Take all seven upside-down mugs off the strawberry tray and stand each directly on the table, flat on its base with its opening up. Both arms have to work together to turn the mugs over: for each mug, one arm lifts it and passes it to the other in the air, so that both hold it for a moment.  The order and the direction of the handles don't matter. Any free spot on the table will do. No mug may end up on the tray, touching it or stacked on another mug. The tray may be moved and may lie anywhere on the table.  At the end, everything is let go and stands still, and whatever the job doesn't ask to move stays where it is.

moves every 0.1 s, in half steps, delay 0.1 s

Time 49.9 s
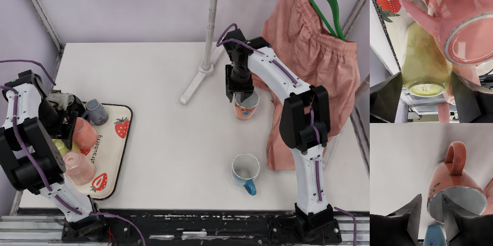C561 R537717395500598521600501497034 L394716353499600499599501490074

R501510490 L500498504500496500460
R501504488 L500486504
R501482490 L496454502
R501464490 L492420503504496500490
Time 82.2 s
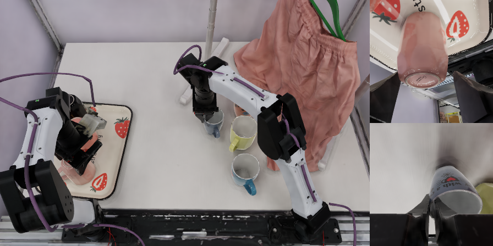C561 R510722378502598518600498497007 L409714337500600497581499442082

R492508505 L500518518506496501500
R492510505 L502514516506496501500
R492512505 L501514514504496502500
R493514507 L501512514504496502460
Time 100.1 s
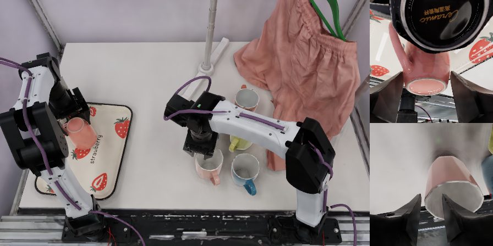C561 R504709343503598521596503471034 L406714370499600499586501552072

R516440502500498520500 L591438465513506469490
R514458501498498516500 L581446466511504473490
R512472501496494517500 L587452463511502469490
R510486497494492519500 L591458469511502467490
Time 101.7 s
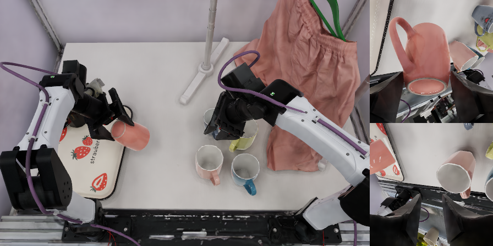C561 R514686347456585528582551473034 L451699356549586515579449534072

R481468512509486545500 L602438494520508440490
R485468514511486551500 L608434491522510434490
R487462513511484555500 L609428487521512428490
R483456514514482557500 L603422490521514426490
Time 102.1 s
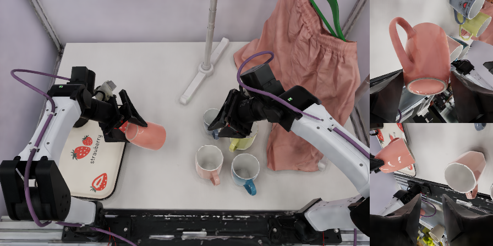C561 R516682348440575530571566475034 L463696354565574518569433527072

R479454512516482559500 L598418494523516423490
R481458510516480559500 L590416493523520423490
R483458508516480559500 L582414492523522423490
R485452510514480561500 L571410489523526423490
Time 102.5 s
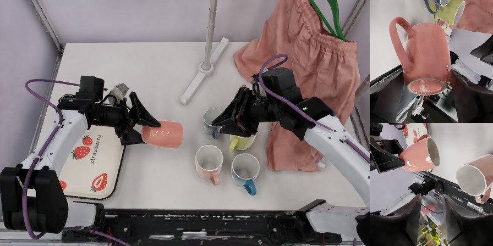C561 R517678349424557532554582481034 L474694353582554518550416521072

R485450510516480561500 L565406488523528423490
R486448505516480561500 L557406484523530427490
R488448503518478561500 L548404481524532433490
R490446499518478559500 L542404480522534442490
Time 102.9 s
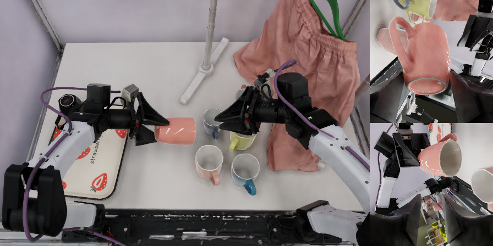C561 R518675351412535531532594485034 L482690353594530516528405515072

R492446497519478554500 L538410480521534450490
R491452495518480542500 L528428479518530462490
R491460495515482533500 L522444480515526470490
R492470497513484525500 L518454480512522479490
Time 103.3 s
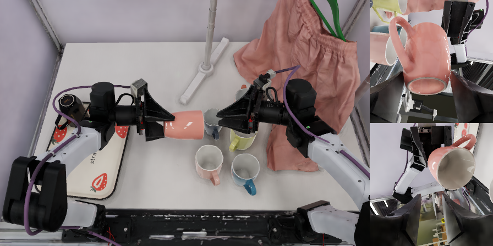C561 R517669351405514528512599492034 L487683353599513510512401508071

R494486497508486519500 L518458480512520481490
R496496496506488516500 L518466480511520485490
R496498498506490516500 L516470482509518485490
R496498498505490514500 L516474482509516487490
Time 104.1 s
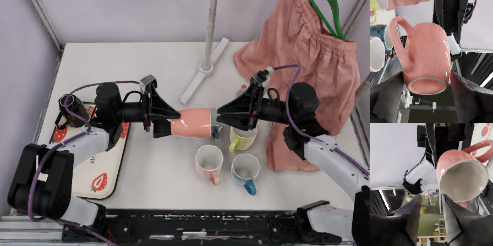C561 R517665350403502525501600497034 L492679352600504504504400504071

R498514500 L499488486506510495490
R498514500 L499488486506510495490
R500510500 L499490488506508495490
L499492492504504498490
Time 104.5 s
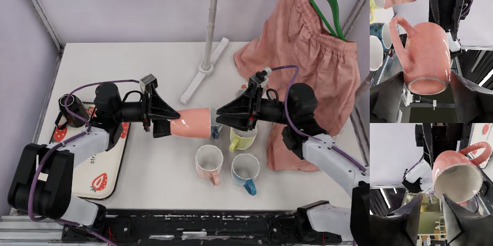C561 R517667350403501522501600496034 L492678351600502501502400503071

L502496496
hold
hold
hold
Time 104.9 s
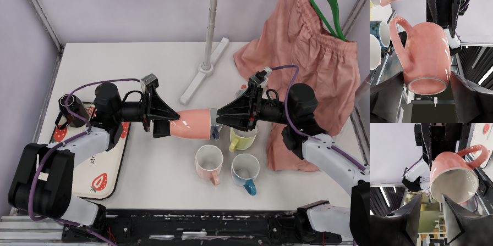C561 R517667350402501522500600497034 L492677350600502499502400501071

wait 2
R484500500
R468500499
R452500499
R440498500
R446492505
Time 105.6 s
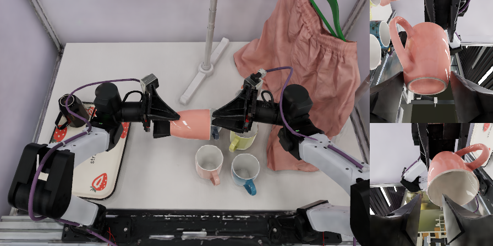C561 R512669348402503519501600494034 L492677350600502499502400501071

R457482512506506503500
R469474515511508505500
R475468515511506505500
R479468512511506505500
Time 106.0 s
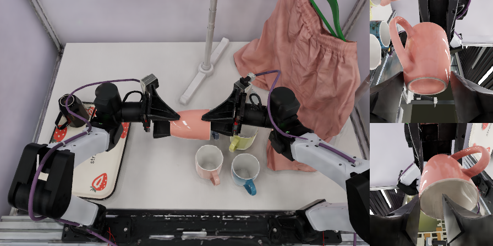C561 R507671349402504521502600493034 L492678350600502499502400502071

R481468510509504505500
R485470508508504503466
R487470507508502503466
R489474507508502503478 L500496498
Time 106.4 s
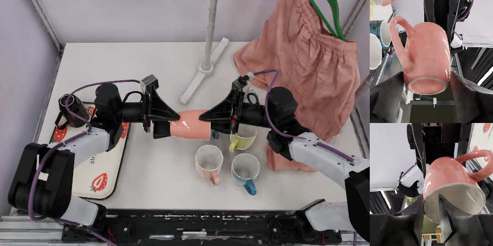C561 R505668349402501522500600495006 L492679350600503500503400504071

R490488505504502500495 L500490500
R488488505504502500495 L500490500
R488488505504502500495 L500490500
R490488505 L500490500
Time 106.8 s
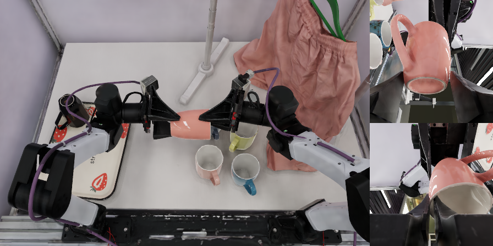C561 R505668350402501521500600495006 L492678350600503500503400504071

R490490505 L500492500
R492492505 L502494500
R494496505 L504496500
R494496505 L502498500502502500514
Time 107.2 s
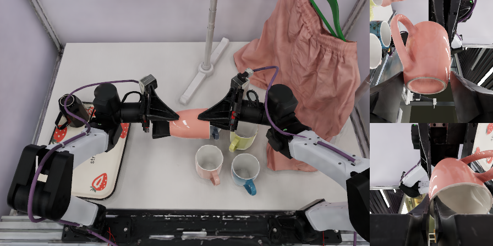C561 R505667350402502521501600496006 L491678350600502500502400503071

R494496505 L500498500502502500513
R502496504 L490498499502502500512
R516490502 L478498502
R540490500 L453500513502498502500
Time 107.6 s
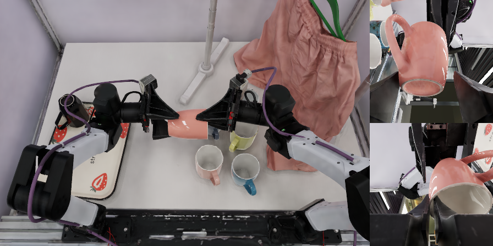C561 R504668350403503522502600495006 L491678350600502500502400502083

R562492500504500502495 L430504521504498504500
R557512504507496489495 L420510544505490508500
R540528502512490479495 L427520555503488510500
R519524488512486481495 L453526537497494508500
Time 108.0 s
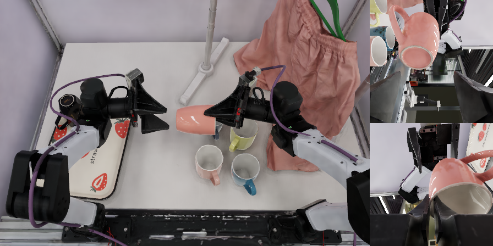C561 R510672355404508527507600494006 L481675357600504508504400495083

R495524490514480477495 L455536535493492511500
R484528500517482472495 L452546539491490513500
R466538505517480466495 L439550550492484519500
R458546504516480462495 L429558557492480523500
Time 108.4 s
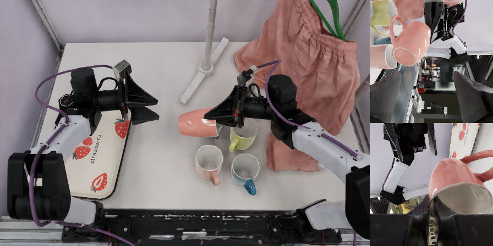C561 R508678356405522522522597500006 L474675364598509516510401490083

R458548502516482462495 L427570551491482531500
R462546504514484462495 L426580544490484537500
R476530502513488473495 L442574526487490531500
R478522502514490475495 L437576514485492534500
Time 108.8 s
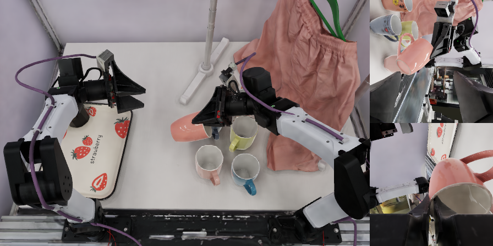C561 R500688357410541516543590506006 L463680375593522528527404488083

R480518502514490477495 L433574511486496538500
R480508504512490481495 L435562512487496533500
R478508504510488481495 L425560511487498535500
R482510504510488479495 L422560502486500538500
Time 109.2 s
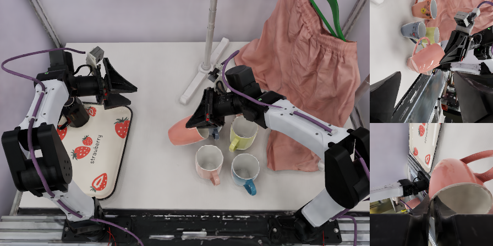C561 R496693357417554515555582512006 L454685380587538532544411488083

R484506504508488481495 L428552501485502534500
R484506502510488479495 L420550500485504536500
R486508499508488477495 L417550494484506538500
R488502499508490481495 L427546491483506532500
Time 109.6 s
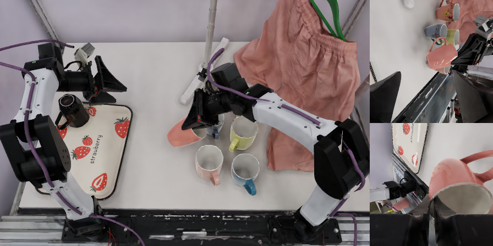C561 R493698358425565513567573517006 L443688384577554534561422487083

R488504499508488479495 L421546490481506536500
R490508499508488475495 L416546488480508538500
R492502501506490481495 L432540487481508530500
R492504499506490477495 L426542487479508534500
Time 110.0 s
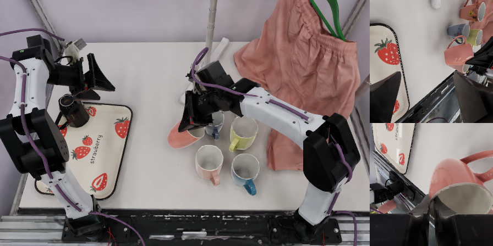C561 R490701359435575512575561524006 L431690387564568535575436486083

R496508496505490473495 L422544484478510538500
R494510499507488467495 L413542491478512544500
R492512499509488465495 L407544493477512549500
R500514496508488463495 L408548487475512549500
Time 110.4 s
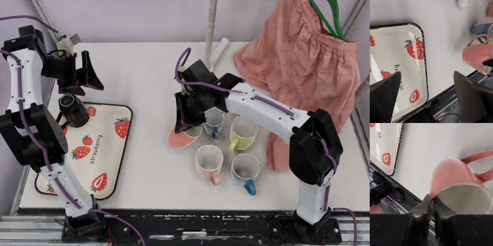C561 R487705359448584512583547531006 L420691391548581533587454484083

R506514495506488461495 L412550485473514551500
R510512495506490459495 L416550482471514551500
R512512497506490459495 L420548484469516551500
R518506494503494470495 L440544478471512535500
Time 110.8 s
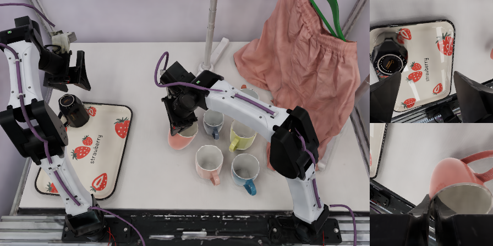C561 R484708359464592514587528539006 L407693393526592530596479483083

R521506494503494470495 L452546479469514533500
R523506494503496472495 L460548478469514529500
R520502498503496474495 L460544482471514529500
R518500496502498482495 L472542481472512519500
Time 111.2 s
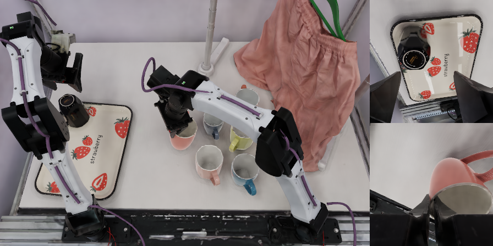C561 R484710358477596516589514544006 L401695395510596525598495480083

R520502494498498484495 L476544476471510515500
R520502498499500486495 L480542478473510513500
R516500502501500486495 L484544479473510513500
R514502501501500486495 L486546481473510511500
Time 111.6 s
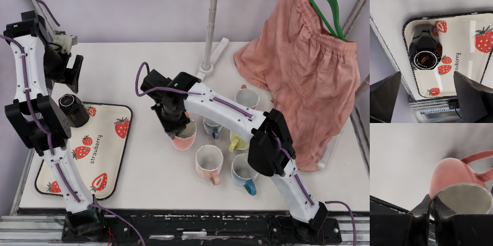C561 R484712358483597517589508546006 L397697396502598522597503478083

R516502496501498486495 L486546483473510511500
R516502496499498486495 L486546481475508511500
R518498496499500488495 L486544479475508509500
R518496498499502492495 L492538479476508504500
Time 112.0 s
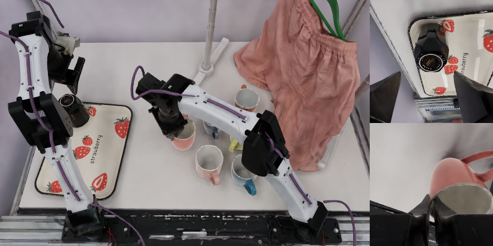C561 R484714358488598517588502548006 L396699396496598519597509476083

R520492498499502494495 L494538479478506500500
R520490498 L496536478478506498500
R518490498 L498534478480506498500
R518490498 L500532478480504498500
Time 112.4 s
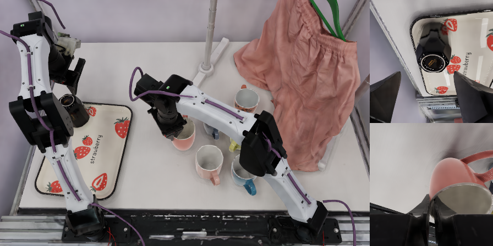C561 R484714358490598518588501548006 L395699397495598518596510475083

R516490498 L500532478480504498500
R514490499 L502530478482504498500
R510490501 L502520482486504497500
R506490503 L503506488492502499500
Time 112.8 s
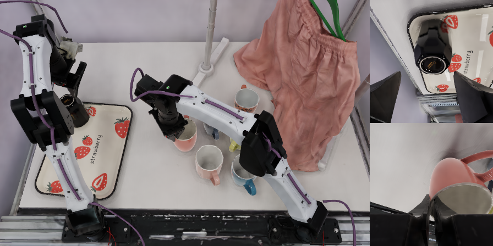C561 R485715357491598517588500548006 L395703395495599511596507473083

R504490502 L501500492
R504490500
R502490500
R502492502
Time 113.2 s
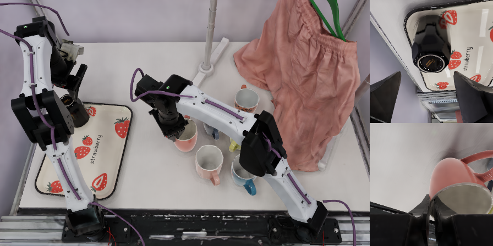C561 R486714357492598517588499548006 L395703394496600509596507472083

R502492502
R500496500
hold
hold
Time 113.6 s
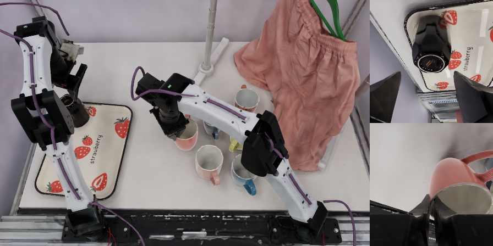C561 R486713357491598517588500548006 L395703394496599509596507472083

R498504500
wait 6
R500514498 L504516498496500498500
R502524496 L508532495492500497500
R502528496 L507550493485498493500
R498520500 L509566491481498492500
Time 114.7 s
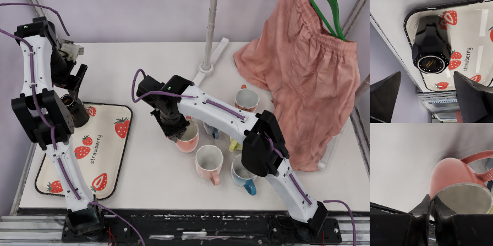C561 R488717356494599515588498548006 L395705394496600508596506472083

R490504505503500508495 L507568491481498494500
R489500507505500508495 L505560491485498495500
R490502505503500506495 L505544491492498497500
R490504503 L506534495
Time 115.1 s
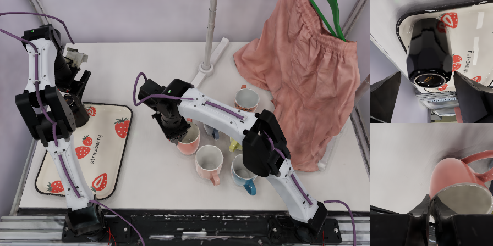C561 R487718356492598516588499548006 L395713393498600500596502472083

R492508503 L504528496
R492510503 L504524498
R492514503 L504518498
R492516503 L504514498
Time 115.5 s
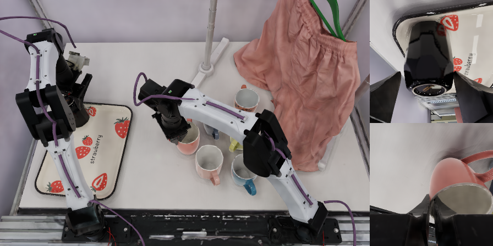C561 R487718356492598516588499548006 L395716393499600499596501472083

R492516503500500502529 L504512498500498500460
R492516503500500502529 L504510496500498500460
R492516503500500502525 L504508498502498500460
R494516501 L504510496502498498460
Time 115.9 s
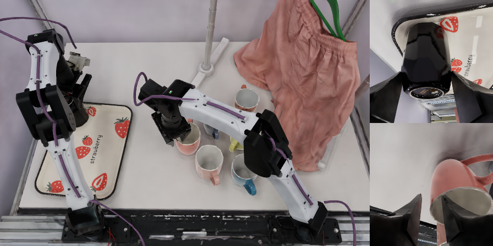C561 R487718357491598517588500548034 L396717393499600499596501472075

R496506500 L504498496502498498460
R498496500 L504486496
R498472500 L510456495504498500490
R498450500 L515426492510498499490
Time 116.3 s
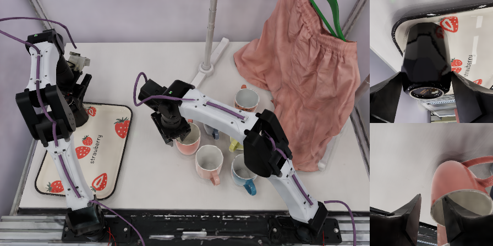C561 R487718357491598517588500548034 L396717393499600499596501472075

R504432500497502506500 L540420482511496493490
R518438496493504509500 L567420467511494485490
R533450487487506509500 L590420453508492477490
R529454487487504509500 L580426454508492479490
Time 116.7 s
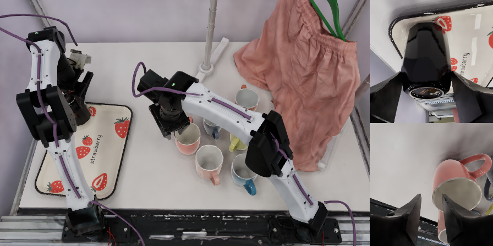C561 R487709358486597519589504546034 L401713392502600501596498472075

R529450485487506515500 L580432454506490477490
R526454481486504521500 L581442450503490474490
R530460479484506524500 L591446443501488470490
R517468488488504523500 L579450450501490474490
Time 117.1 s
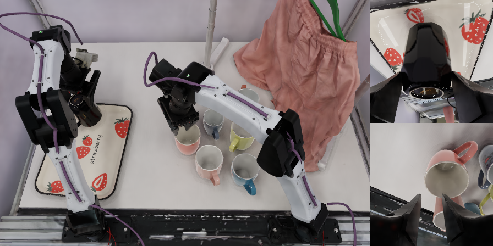C561 R493701357480597515590512543034 L412708387511599501596490475075

R510464495491504527500 L584442452503490472490
R505468493489504529500 L588438451505490469490
R513470491487506531500 L595438444503488466490
R507474491489504527500 L582442454503490470490
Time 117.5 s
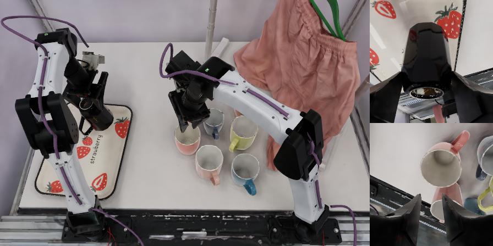C561 R497696356470595513589523539034 L422705381521598500595480478075

R506468495491504529500 L586440455503490466490
R501468494491504531500 L590440453500488464490
R507472491489504533500 L599440444498488458490
R503478490491504527500 L586442451500490464490
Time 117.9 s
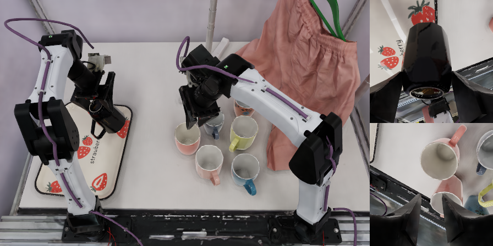C561 R501691356460591512588534535034 L432701376531595500593469481075

R503472494493504531500 L590438453500490460490
R501470494491504533500 L592438453500488458490
R507472491489504535500 L601438448499488452490
R509468491490506539500 L609434447499488448490
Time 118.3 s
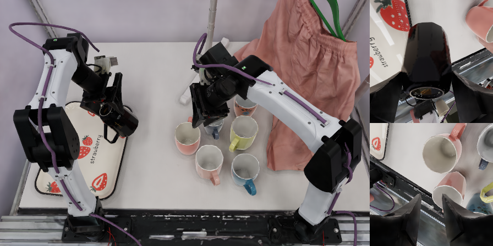C561 R506687355451586512584544530034 L442698370543590499589457485075

R509466493490506543500 L613430449500486444490
R503468492490504541500 L602432458503486445490
R501466492490504543500 L604432458502486441490
R501466492490504545500 L605430460502486438490
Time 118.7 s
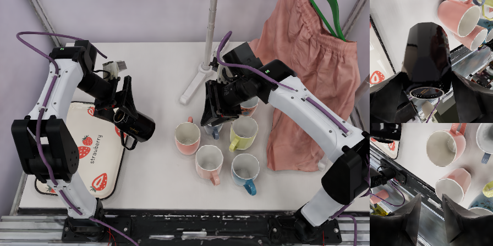C561 R511683354438578514578558524034 L454694363558582500581442490075

R499474492492502539500 L591434467500488442490
R501468492492502543500 L593430469502490438490
R501464494493502549500 L596426470501490432490
R507466491489504553500 L601426468500490424490
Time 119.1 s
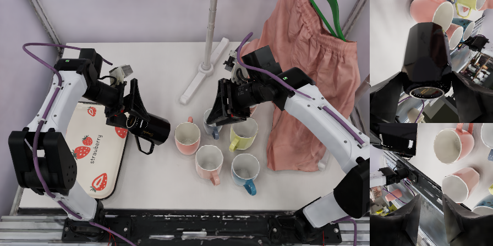C561 R514681352427567515569571518034 L465691359572570503570428496075

R509462493490504557500 L601422466500492420490
R503456494492504559500 L592418475502496417490
R499454494492502559500 L581416482504500417490
R498452496492500559500 L567416489506504421490
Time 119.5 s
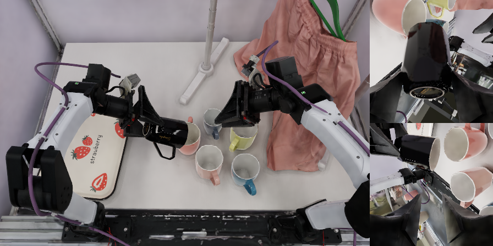C561 R519678351416550519552585509034 L477690354587549507549413503075

R500450498492500559500 L555416489507508427490
R498452498494498559500 L543412488510514435490
R498450496494498557500 L535408485512518439490
R495448494495496555500 L532410479515520446490
